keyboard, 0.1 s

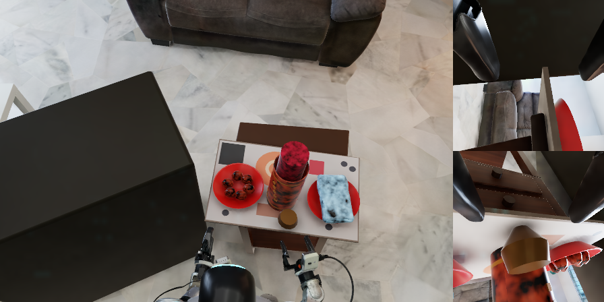R 199 1275 360, -25 6 97, -96 -17 -24, 78. L -75 1314 392, 18 3 98, 1 -100 3, 78. Camera 2057, -1 88 48, 100 1 0

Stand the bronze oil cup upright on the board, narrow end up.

-
